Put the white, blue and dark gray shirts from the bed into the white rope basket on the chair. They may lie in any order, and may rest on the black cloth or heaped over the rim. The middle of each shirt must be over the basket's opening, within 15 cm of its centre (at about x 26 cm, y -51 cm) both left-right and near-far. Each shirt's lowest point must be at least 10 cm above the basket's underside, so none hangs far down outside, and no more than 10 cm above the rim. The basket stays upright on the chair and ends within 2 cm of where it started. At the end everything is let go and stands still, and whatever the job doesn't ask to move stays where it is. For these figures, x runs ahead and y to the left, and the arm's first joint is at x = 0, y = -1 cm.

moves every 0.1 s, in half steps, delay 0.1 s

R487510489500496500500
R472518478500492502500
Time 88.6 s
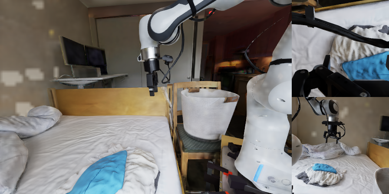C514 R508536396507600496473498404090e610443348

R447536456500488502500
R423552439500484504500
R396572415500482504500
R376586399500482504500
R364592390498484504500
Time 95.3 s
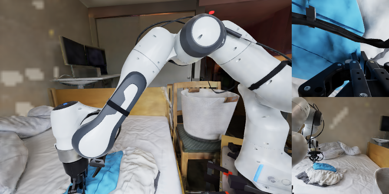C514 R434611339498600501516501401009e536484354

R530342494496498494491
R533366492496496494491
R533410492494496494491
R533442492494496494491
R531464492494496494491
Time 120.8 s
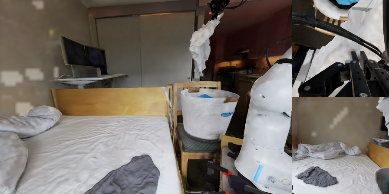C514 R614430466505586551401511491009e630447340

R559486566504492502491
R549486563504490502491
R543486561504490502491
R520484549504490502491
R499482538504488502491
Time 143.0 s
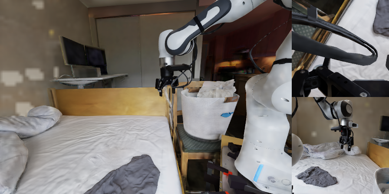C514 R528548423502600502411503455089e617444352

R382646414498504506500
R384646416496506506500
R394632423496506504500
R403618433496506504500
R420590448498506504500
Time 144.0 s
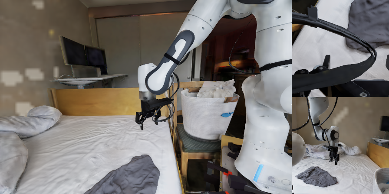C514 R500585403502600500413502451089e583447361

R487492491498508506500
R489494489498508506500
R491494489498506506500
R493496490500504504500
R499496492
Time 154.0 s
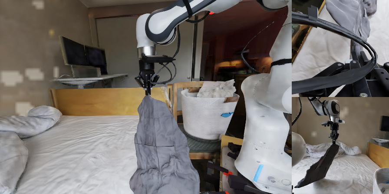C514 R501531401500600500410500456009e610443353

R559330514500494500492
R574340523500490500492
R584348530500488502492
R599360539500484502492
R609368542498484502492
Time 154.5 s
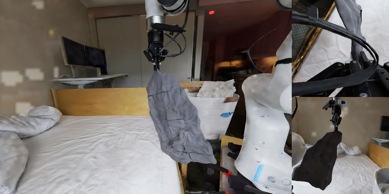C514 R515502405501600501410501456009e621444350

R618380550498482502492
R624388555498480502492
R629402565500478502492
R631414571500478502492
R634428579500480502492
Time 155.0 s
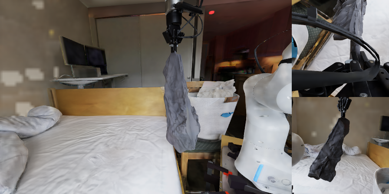C514 R539481417501600501414501450009e630446348

R634438583498482502492
R631452591498482502492
R625460599498482502492
R618472610500484502492
R613480616500484500492
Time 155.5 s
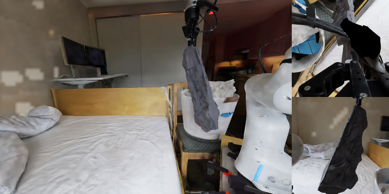C514 R567472434499600500417500445009e635448348

R605490625500486500492
R600498633500488498492
R593508644502488498492
R587516652504490496492
R580528661506490496492
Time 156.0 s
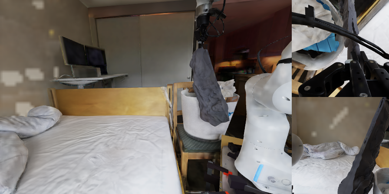C514 R591474456498600498418497442009e632447354

R574536661506492498492
R564546662504492500492
R560552662504492500492
R560562662506492496492
R562568666509492491492
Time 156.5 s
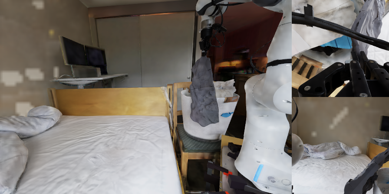C514 R608486480494600496419493442009e616446367

R564584666509492485492
R566604668507492485492
R566622660505492488492
R563632654505492492492
R556626638506492496492
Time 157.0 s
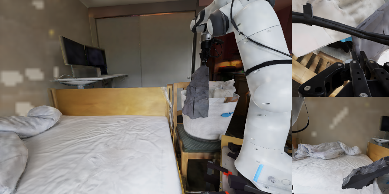C514 R621504503498600497418497442009e594454389

R549614627508492497492
R538594612508490499492
R529578598508490501492
R520570589508492503492
R518570583510492503492
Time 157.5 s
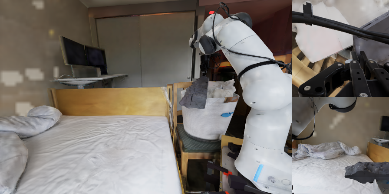C514 R631525519501600496418499442009e594468407

R513562573510492503492
R511554565510492503492
R504534554508492505492
R497516544508492505492
R495504536508492505492
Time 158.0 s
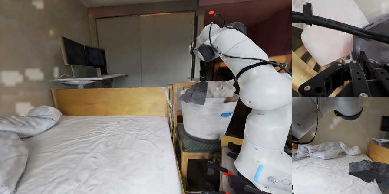C514 R634535525502600496419500442009e596475414

R492500531509492507492
R490500529509492507492
R492502527509492507492
R496504522506494506492
R499504518506496504492
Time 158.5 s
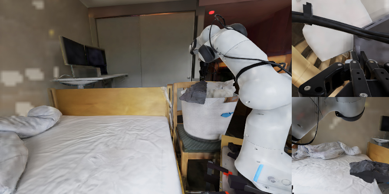C514 R633535528500600498420499440009e597476415

R501502516
R503500512
hold
R498500496
R498502494
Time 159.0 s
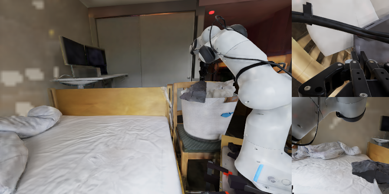C514 R634536530500600501421500439009e598477415

R498502494
R498502494
R498502494
R498502494
R498500494
R498500494
R498500494
R498500494498500500540
R498500494498502500540
R500500494498502500540
R500500494498502500540
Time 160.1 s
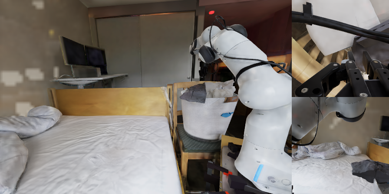C514 R633536530500600501421500439024e598477415

R500500494498502500540
R500500494498502500540
R500500496498502500540
R500498496500502500535
R500498498500502500526
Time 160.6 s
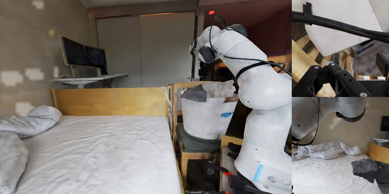C514 R633536530499600500421500439068e598477415

R500498498500502500518
R500498500500502500509
hold
hold
hold
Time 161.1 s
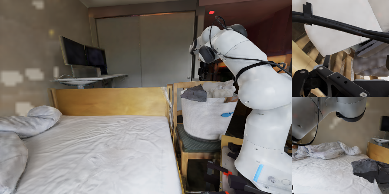C514 R633536530499600500420499439090e598477415

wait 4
R500478500
R500458500
R500420498
R502388496
R503360486
R500344476
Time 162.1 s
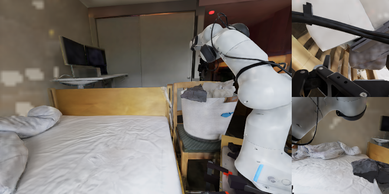C514 R632525528498600500420498440090e600475415

R493344458
R488348445
R479364425
R472374412
R467392404
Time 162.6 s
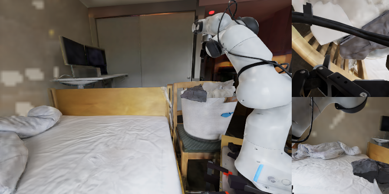C514 R631496518499600501420500440090e605469410

R465408400
R470434414
R475456428
R485482455
R490502477
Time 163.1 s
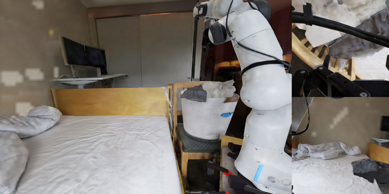C514 R626477502500600501420501440090e602458398

R495512492
R498514500
R498512504
R498508506
R498504506
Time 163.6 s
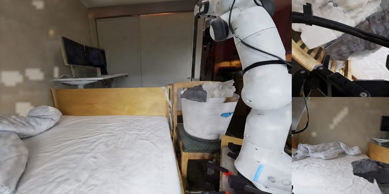C514 R625478499498600499420498440090e602456395

R501502508
R503500508
R504500506
R504500504
hold
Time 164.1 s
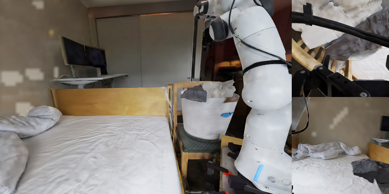C514 R625478500499600500420499440090e601456394

hold
hold
hold
hold
hold
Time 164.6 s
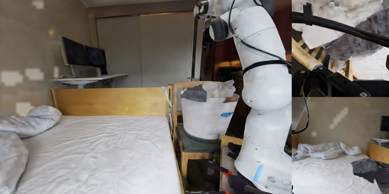C514 R625478500499600500420500440090e601456394

hold
hold
hold
hold
hold
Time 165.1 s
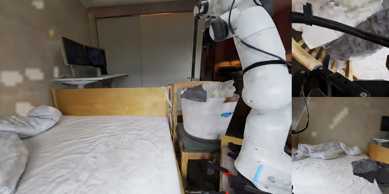C514 R625478500499600500420500440090e601456394

hold
hold
hold
hold
hold
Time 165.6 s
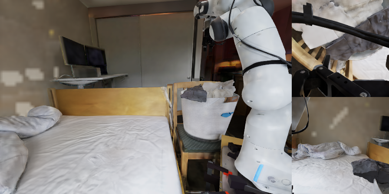C514 R625478500499600500420500440090e601456394

done
